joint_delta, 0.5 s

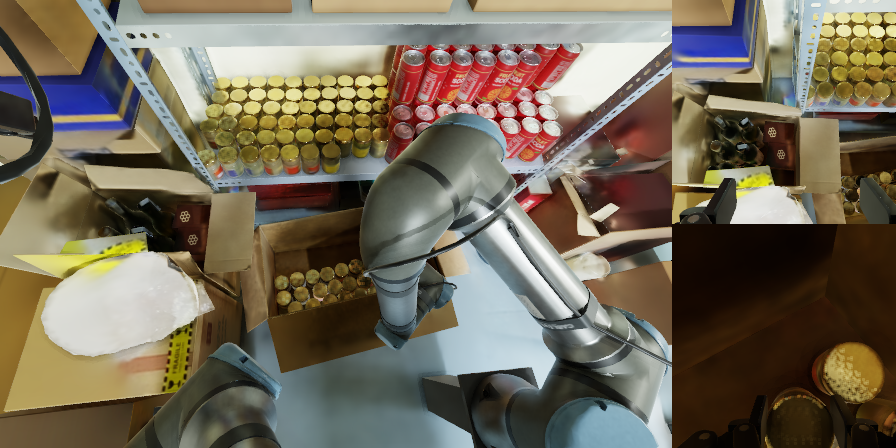R joints -47 -158 -131 27 72 67, 440 -189 88, 32 -15 -93, -42 -91 0, 49. L joints -45 -53 -110 -85 72 40, 374 367 794, 49 2 -87, 2 -100 -1, 87. Camera 148 58 1026, 41 -8 -91, -9 -100 4

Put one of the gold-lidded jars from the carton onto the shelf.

R490541499464502489481
